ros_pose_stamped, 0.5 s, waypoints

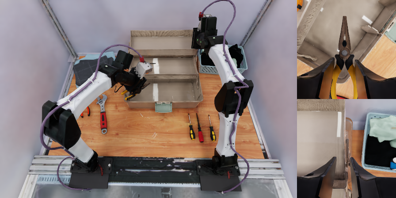R 606 -228 230, 84 1 -54, 2 -100 0, 26. L 346 87 172, 35 -50 -79, -83 -56 -1, 38. Camera -114 12 854, 50 2 -86, 2 -100 -2
right_pose: {position: {x: 0.6061, y: -0.2277, z: 0.2300}, orientation: {x: -0.879, y: -0.008, z: -0.477, w: 0.004}}
right_gripper: {position: 0.0258}
left_pose: {position: {x: 0.3456, y: 0.0875, z: 0.1720}, orientation: {x: 0.836, y: -0.443, z: 0.290, w: 0.147}}
left_gripper: {position: 0.0385}

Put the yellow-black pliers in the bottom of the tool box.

right_pose: {position: {x: 0.6060, y: -0.2278, z: 0.2299}, orientation: {x: -0.879, y: -0.008, z: -0.477, w: 0.004}}
right_gripper: {position: 0.0261}
left_pose: {position: {x: 0.3793, y: -0.0668, z: 0.1830}, orientation: {x: 0.668, y: -0.650, z: 0.275, w: 0.236}}
left_gripper: {position: 0.0216}
